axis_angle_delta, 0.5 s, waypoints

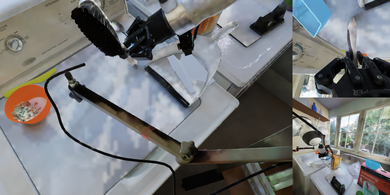R 522 -444 97, 76 -17 -63, 10 99 -14, 23. Camera 566 -62 533, -13 -44 -89, -96 28 0

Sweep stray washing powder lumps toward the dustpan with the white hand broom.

position: -0.1 2.9 0.2; rotation: 0.22 0.27 -0.94 1.8; gripper: 0.0
